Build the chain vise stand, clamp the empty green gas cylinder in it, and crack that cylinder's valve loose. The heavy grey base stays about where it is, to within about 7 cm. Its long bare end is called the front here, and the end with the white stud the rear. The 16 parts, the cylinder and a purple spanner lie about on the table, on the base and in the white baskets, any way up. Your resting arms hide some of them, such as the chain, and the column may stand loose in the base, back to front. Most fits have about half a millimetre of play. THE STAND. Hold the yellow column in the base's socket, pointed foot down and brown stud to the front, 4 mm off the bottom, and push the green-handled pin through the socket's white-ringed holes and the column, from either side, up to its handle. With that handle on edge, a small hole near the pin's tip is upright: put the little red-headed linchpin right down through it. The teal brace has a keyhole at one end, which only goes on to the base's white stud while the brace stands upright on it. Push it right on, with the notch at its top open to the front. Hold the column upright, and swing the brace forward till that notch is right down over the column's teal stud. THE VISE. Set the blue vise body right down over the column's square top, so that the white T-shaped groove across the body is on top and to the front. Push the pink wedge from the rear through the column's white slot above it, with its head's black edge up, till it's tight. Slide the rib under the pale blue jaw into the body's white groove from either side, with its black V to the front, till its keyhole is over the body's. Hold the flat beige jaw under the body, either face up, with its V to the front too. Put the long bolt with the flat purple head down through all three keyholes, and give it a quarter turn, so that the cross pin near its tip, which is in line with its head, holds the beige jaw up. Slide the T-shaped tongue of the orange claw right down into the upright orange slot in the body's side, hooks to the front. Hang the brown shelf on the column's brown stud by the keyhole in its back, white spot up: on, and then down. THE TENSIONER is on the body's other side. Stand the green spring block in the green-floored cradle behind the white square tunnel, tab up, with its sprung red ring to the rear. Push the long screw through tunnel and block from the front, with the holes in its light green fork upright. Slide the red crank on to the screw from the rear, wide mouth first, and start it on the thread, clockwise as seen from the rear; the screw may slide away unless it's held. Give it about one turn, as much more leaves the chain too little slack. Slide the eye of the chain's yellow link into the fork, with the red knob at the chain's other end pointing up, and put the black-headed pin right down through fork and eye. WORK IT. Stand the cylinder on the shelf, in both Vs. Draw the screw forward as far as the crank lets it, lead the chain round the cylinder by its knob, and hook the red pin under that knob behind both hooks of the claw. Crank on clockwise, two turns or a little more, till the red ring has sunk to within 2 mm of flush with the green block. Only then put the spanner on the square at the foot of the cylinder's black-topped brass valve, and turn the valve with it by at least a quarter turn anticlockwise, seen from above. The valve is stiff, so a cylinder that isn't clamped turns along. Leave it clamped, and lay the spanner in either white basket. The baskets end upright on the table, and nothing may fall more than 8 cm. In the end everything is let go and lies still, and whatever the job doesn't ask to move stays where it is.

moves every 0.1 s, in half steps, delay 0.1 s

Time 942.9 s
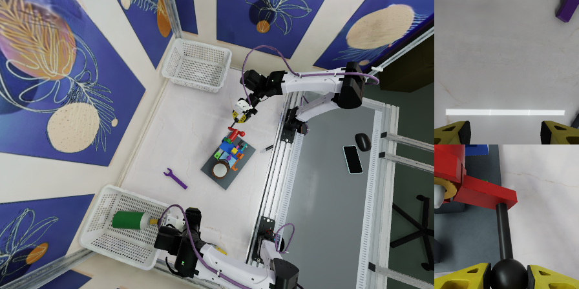C576 R519679321445559441427500568021 L472681210489597519517483597045

R493492507 L572520392457526463500
R491490507 L567518401461524463500
R491490507 L573520398462524459500
R491490507 L578524393463528455500
R491490507 L574522405467524456500
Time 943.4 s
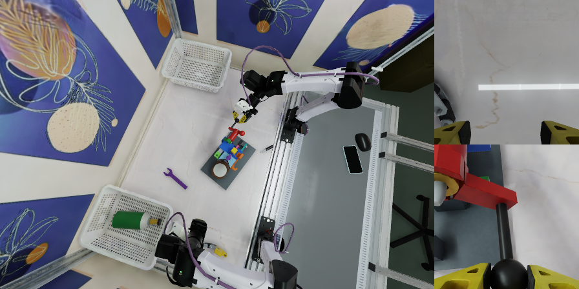C576 R520680321446560441427501568021 L479682198500600504528496596045

R491490507 L581528404465526452500
R491490507 L588534407466526448500
R491490505 L587534411470524448500
R491490503 L585530417472522449500
R493492503 L577524423476520451500
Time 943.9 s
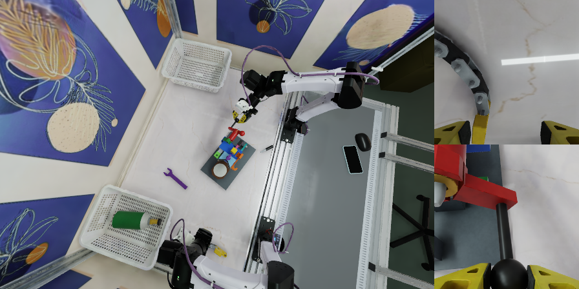C576 R520679321445560442427500568021 L485686187512599491540504592045

R495494503 L574522431477518454500
R496496501 L573520437479516454500
L570516445480514458500
L567512448482512459500
L567510450484510461500
